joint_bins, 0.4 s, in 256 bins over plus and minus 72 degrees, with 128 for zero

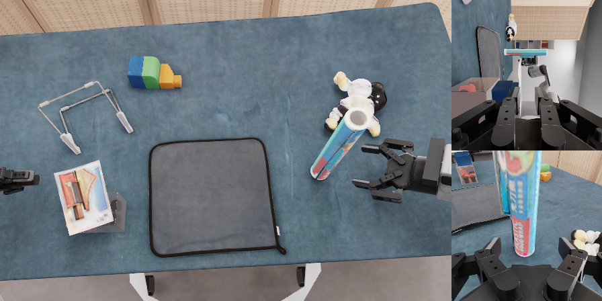R joints -123 73 67 -149 -21 145 -144, 404 -320 100, 38 81 -45, 91 -42 1, 77. L joints 17 50 35 -105 -60 52 35, 393 398 154, 1 -100 0, 1 0 100, 21. Camera 140 1 872, 38 -2 -93, -5 -100 0

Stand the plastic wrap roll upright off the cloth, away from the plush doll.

128 127 128 128 128 128 128 229 128 128 128 128 128 128 128 65
